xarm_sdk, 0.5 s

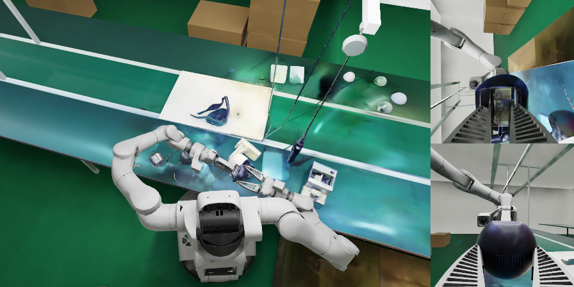R 271 -139 211, 48 87 12, 87 -49 0, 78. L 292 -98 221, -47 -86 -21, 10 18 -98, 26. Camera -195 17 1368, 49 -2 -87, -6 -100 -1
right.set_servo_cartesian([271.0, -139.2, 211.4, 1.9, -83.2, -121.0])
right.set_gripper_position(552)
left.set_servo_cartesian([291.9, -98.2, 221.3, -102.0, 0.1, 151.1])
left.set_gripper_position(184)

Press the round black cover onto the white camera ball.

right.set_servo_cartesian([271.0, -140.3, 211.2, 1.7, -83.1, -120.7])
right.set_gripper_position(496)
left.set_servo_cartesian([292.3, -98.2, 221.6, -102.0, 0.1, 151.1])
left.set_gripper_position(466)
